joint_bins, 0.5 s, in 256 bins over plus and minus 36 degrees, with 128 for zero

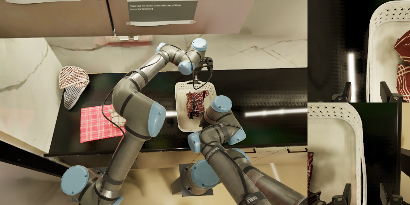R joints -72 -54 -150 -65 91 109, 244 -336 86, 0 0 -100, -100 3 0, 45. L joints -126 -143 -49 -74 85 55, 588 -345 86, 0 -14 -99, -100 3 0, 45. Camera -98 -40 1024, 49 -3 -87, -4 -100 1

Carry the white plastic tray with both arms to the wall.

128 123 123 138 128 129 119 128 126 126 132 128 128 119
